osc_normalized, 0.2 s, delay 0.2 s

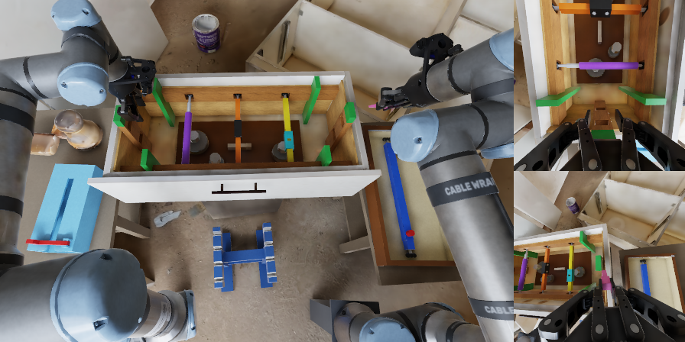R 571 -321 911, 32 20 -92, 7 -98 -19, 18. L 581 351 814, -1 0 -100, -100 -7 1, 52. Camera 148 6 1476, 37 -1 -93, 4 -100 2

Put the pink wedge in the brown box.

[0.109, -0.136, -0.240, -0.004, -0.095, -0.016, 0.99, 0.000, 0.000, 0.000, 0.000, 0.000, 0.000, -0.20]
